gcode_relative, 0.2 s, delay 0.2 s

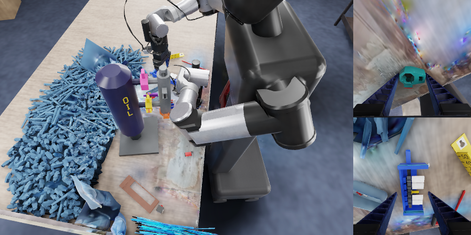R 311 -380 60, 0 0 -100, -49 -87 0, 76. L 176 -88 13, 1 0 -100, -75 -66 -1, 65. Camera 278 469 887, -3 -53 -85, -100 5 0

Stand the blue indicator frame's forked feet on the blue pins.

T1 G91 G1 X0.4 Y0.1 Z-12.8 A0.0 B0.0 C0.0 S77.0
